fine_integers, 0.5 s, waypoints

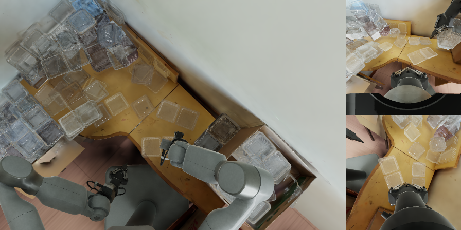R 435 -192 121, 26 5 -96, 93 -28 24, 0. L 314 43 96, 62 -29 -73, -42 -91 0, 0. Camera 346 -172 1479, 14 -1 -99, -2 -100 0
43484,-19202,12118,23980,18061,3691,0,31433,4303,9621,27194,-5979,10645,0

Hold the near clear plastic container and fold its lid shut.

41682,-19053,7939,22070,20161,2596,0,31494,-299,6832,26176,-6291,11939,0
